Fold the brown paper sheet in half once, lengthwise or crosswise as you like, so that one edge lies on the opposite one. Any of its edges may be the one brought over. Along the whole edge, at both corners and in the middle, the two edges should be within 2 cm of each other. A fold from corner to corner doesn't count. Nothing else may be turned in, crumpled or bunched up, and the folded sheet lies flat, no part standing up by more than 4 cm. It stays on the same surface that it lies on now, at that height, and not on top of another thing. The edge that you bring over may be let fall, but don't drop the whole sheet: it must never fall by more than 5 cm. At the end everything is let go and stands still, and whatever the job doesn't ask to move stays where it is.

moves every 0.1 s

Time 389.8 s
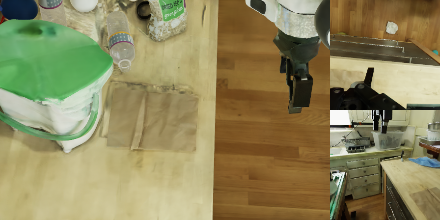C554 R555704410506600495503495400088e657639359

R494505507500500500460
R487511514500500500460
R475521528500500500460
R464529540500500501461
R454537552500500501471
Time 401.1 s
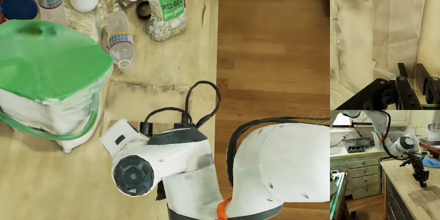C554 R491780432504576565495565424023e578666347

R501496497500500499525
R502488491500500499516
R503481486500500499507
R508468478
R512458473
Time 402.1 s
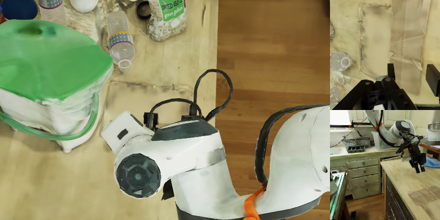C554 R494757422504574567495567426044e592653345

R525482485496500500500
R519492489497500499500
R515499491
R511502493
R509503494
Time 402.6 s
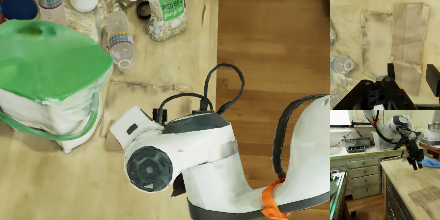C554 R498753420504575566495566425044e598649348

R508503494
R508502495
R506502495
R505500497
R503499498
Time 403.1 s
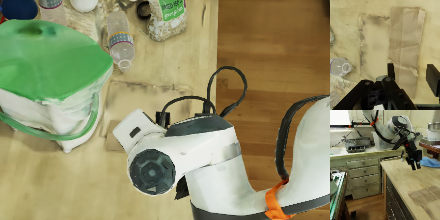C554 R500753419504576565495565424044e599648348

R501499500
hold
hold
hold
hold
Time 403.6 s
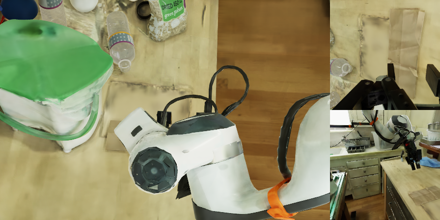C554 R500753419504576564495565424044e599648348

hold
hold
hold
hold
hold
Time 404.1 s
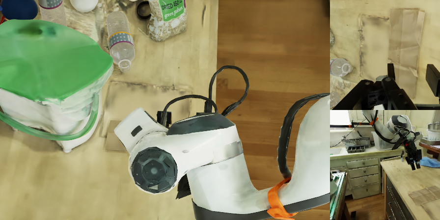C554 R500753419504576564495565424044e599648348

hold
hold
hold
hold
hold
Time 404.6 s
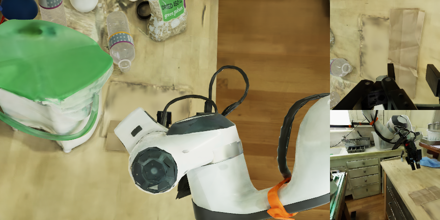C554 R500753419504576565495565424044e599648348

done
